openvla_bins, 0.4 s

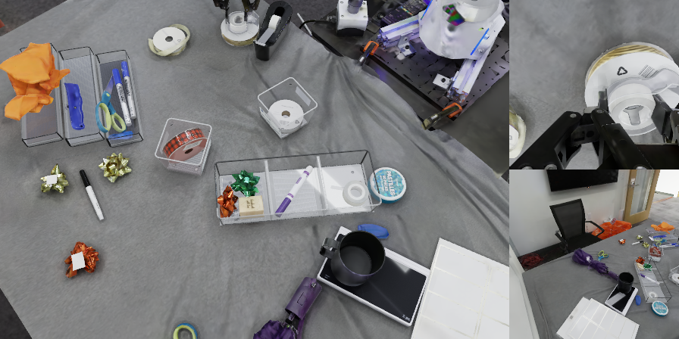R -46 -389 1118, -2 70 71, 99 13 -10, 45. Camera 863, 0 -45 -89

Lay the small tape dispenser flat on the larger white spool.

128 128 128 127 127 129 173
